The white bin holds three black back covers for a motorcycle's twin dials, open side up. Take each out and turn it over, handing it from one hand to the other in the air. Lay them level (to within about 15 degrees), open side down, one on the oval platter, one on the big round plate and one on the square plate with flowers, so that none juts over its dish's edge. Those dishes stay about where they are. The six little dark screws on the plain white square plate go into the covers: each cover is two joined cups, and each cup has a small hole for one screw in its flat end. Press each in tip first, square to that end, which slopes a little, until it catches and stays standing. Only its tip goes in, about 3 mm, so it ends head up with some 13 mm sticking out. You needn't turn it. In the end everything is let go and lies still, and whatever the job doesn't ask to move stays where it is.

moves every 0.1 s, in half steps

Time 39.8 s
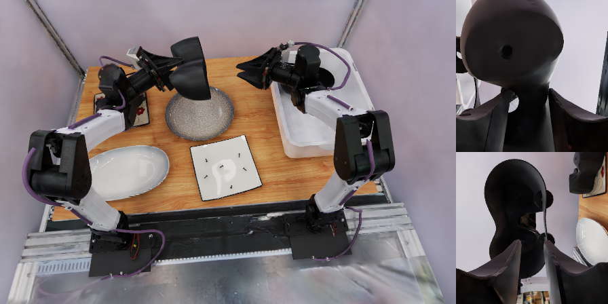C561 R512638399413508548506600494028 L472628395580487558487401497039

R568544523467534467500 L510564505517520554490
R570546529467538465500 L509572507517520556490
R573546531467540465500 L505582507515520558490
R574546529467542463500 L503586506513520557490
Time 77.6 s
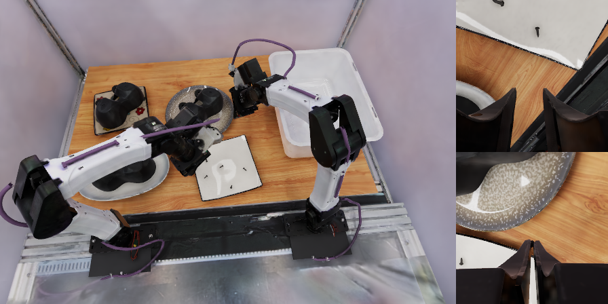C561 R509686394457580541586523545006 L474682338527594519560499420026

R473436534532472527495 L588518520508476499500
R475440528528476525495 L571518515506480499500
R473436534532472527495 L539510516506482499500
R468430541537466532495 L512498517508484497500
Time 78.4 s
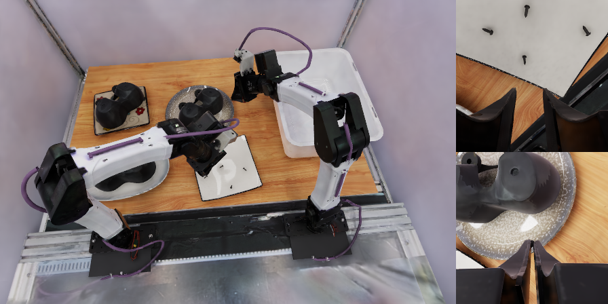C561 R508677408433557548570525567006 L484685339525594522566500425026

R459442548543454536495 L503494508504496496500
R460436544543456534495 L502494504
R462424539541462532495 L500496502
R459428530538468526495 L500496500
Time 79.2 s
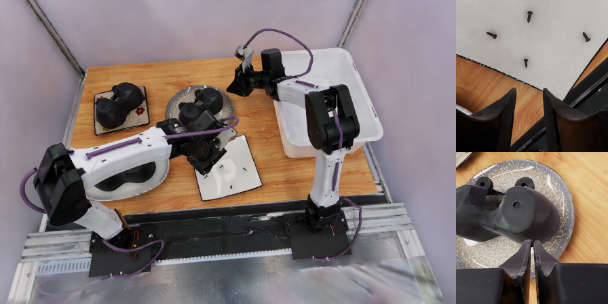C561 R503677418416535540549520585006 L485684340526593525567500426026

R469470505517486510495
R469472505515486509495 L498504498
R474468504513488509495 L498504498
R478466502513490509495 L498504498
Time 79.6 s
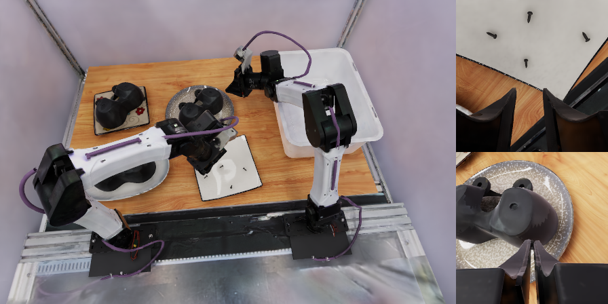C561 R502679419415534540548519586006 L485684340527593525567500426026

R480460500513490509495 L498504498
R480458498511490509495 L498504500
R482462496509490507495 L498504500
R482464494507490507495 L498502500
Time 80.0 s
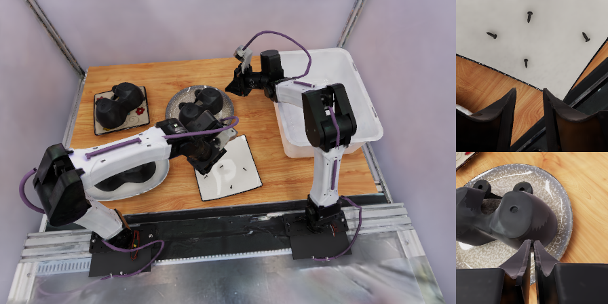C561 R502678419414532540547518586006 L485684340527593525567500426026

R484466497507492507495
R486468499508494505495
R488474501506496505495
R492482499 L498504500
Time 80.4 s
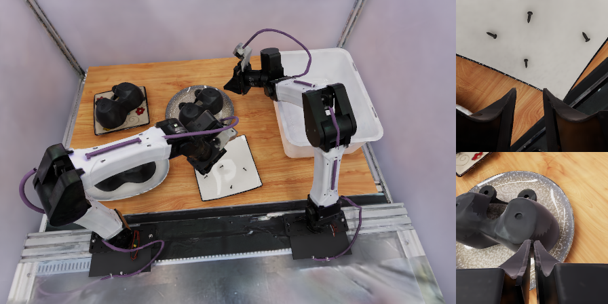C561 R500675420412529538544517588006 L485684340527593525567500426026

R494488497 L498502498
R498496498
hold
hold
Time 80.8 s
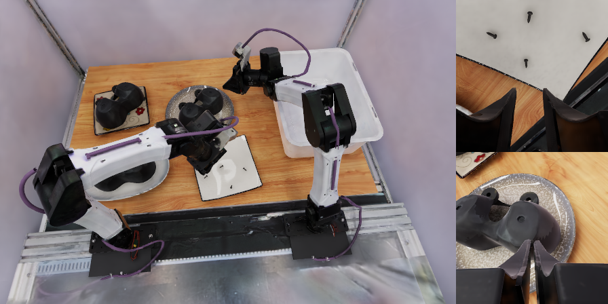C561 R500674419412528538543517589006 L485684340527593525567500426026

hold
hold
hold
hold
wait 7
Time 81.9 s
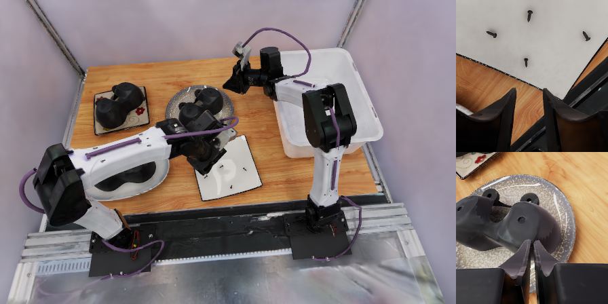C561 R500674419412528538543517589006 L484684340526593524567500426026

hold
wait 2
R476502502502500496495 L500516504491498513500
R449500503504500496495 L499532506482498524500
R423496507507500495495 L503544508473498534500
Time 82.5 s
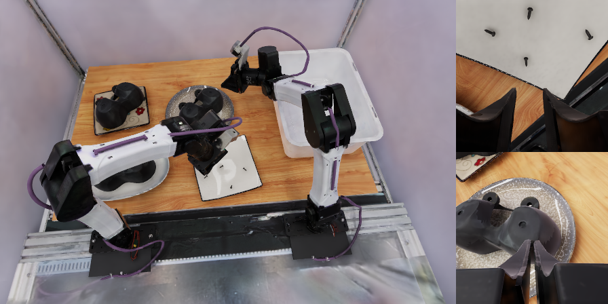C561 R496671419412527538543514589006 L485687341520596520567501426026

R409500509505500492495 L503548508471496535500
R437520512499502492495 L498530502477498526500
R471554511491504491495 L492524499477496526500
R501578508487506491495 L492524501475496530500
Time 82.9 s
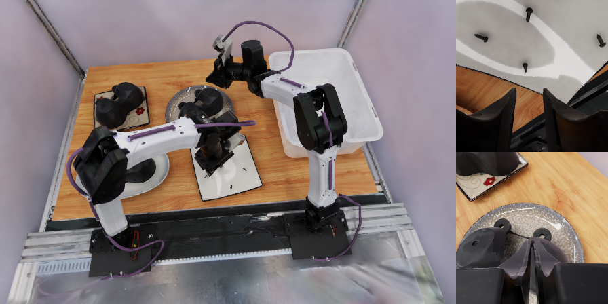C561 R485666419411525538541508591006 L486693341506599509567502426026

R507582507487506493495 L495532508471494535500
R508580503489504493495 L491542505468494537500
R506576501488502495495 L482532496473494532500
R506572501490502495495 L479520492480494524500
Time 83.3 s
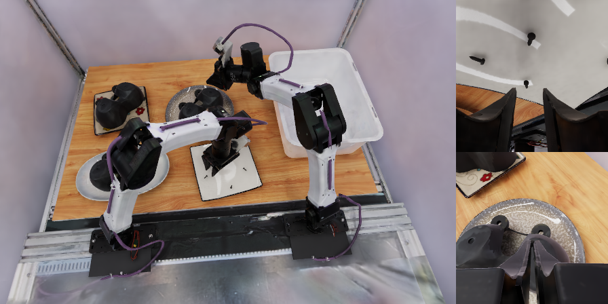C561 R485668420412526539542509590006 L487700343491600497567504426026

R506566503490502495495 L483510492487496515500
R506562503490502495495 L488510495491496511500
R506560503490502495495 L490514497491496509500
R506560503490502495495 L490518499491494509500
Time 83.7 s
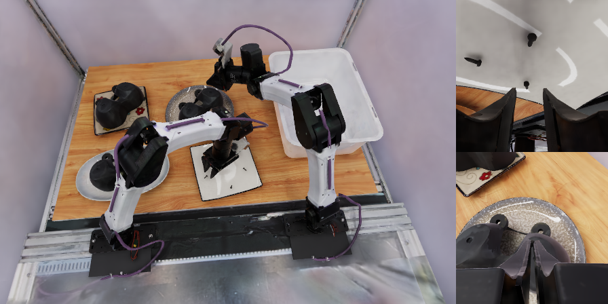C561 R485670420412527539542510590006 L486702343486599493567504426026

R506556501490502495495 L492518499491494507500
R506540501494502497495 L494516501493494507500
R504512502 L494510499493496505500
R502492504 L496506500495496506500
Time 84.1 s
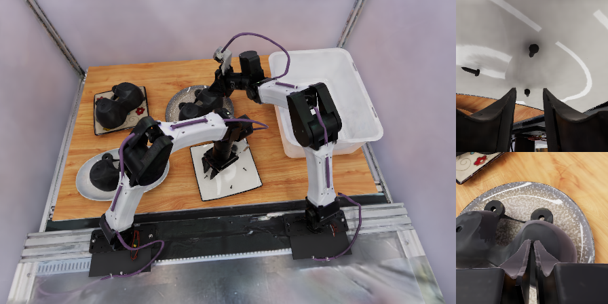C561 R486678419413531538543513589006 L486704343484598492567504426026

R499484506 L496500500496496504500
R502488504 L496500500496496504500
R502490502 L496500500496496504500
R502492502 L494500499496496504500
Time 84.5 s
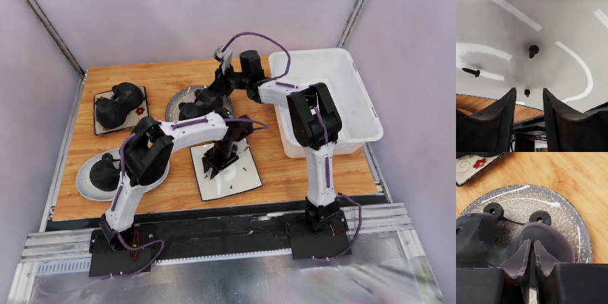C561 R486677420413530538543512589006 L486705343484598491567504426026

R500492500 L494500497496496504500
R498492500 L494500497
R498492500
R498492500
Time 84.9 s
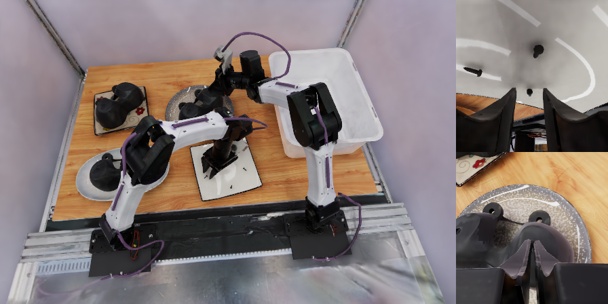C561 R486677420413530538543512589006 L485705343483598490568504427026

R498492500
R498492500
R498492500
R498492500
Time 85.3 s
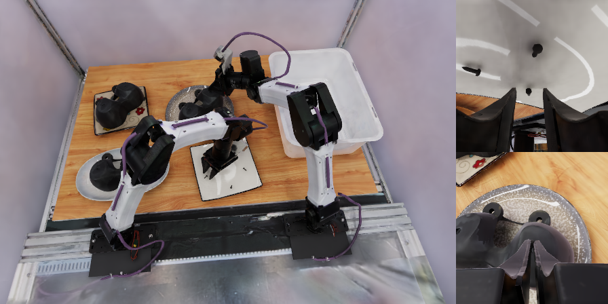C561 R486677420413530538543512589006 L485704343483598489568504427026

R498492500
R498492500
R498494500
R498494500
R500492500
R500492500
R500494500
R498494500
R500494500
R500494500
R500494500
R500496500
hold
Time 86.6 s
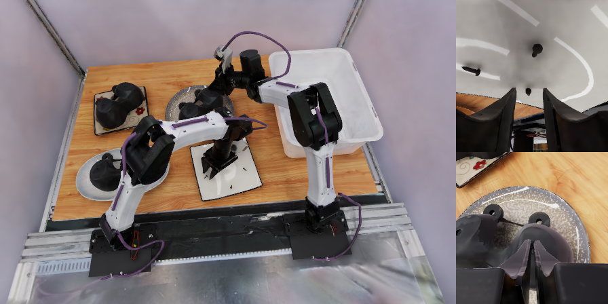C561 R486676420413529539543512589006 L485704343483598489568504427026

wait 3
R502502500 L498500502
R506502501 L496500502
R504506500 L496506502
R504508500 L494512499
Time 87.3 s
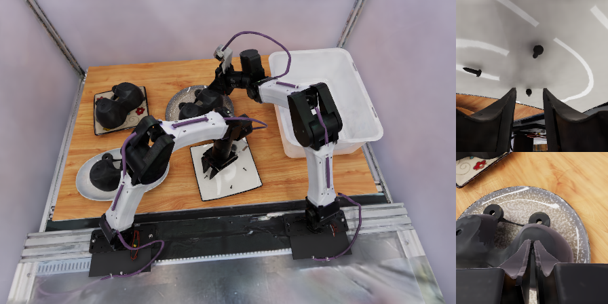C561 R486676420413529539543512589006 L485705343483598490569504427026

R504512500 L494512497500500500494
R504518500 L492510495500500502494
R504524498 L489510493498500502489
R504530498 L487508491498500504493
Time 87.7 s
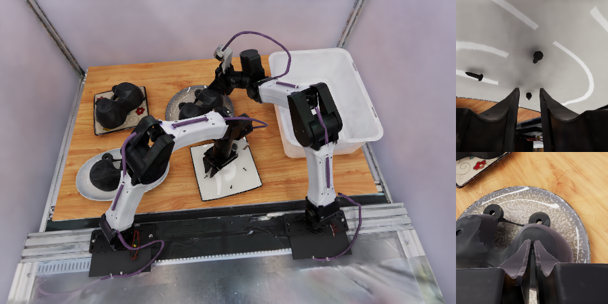C561 R486676420413529539543512589006 L486705344485598491569504427017

R504536498 L487508491498500504480
R504542496 L487506491498500504485
R507562489492500495495 L489506491498500504492
R512582481483500490495 L492502495
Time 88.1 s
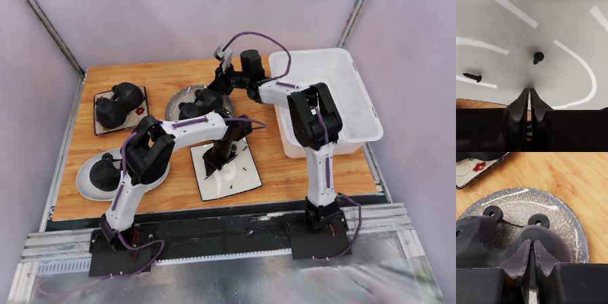C561 R486676420412528539543511589006 L485706343484598490569504427000

R517604473475500488495 L492502495
R519624466467500483495 L492502495
R519622466469500483495 L490478495
R517610471471500485495 L490454495
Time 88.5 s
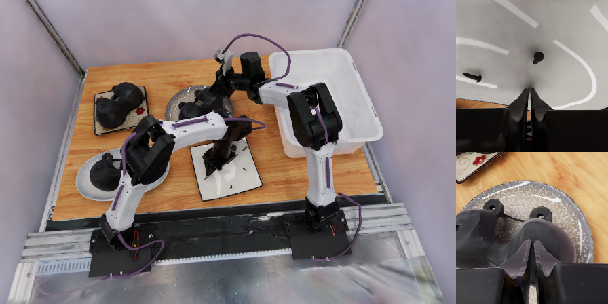C561 R486679419413531538544513589006 L485706343484598490569504427000

R517608471473500485495 L480436494504496502500
R517608471473500485495 L474420494510490501500
R517608473473500485495 L460414498524480496500
R517608471473500485495 L444418497535472493500
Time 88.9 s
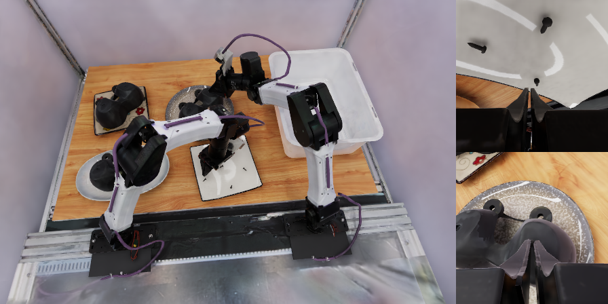C561 R486679419413530538544513589006 L481699341483598491572506431000

R517606473473500485495 L428432495543464496500
R517602471473500485495 L431444504549460495500
R512582475477500488495 L437454510551458493500
R515586473475502488495 L437458512553458493500
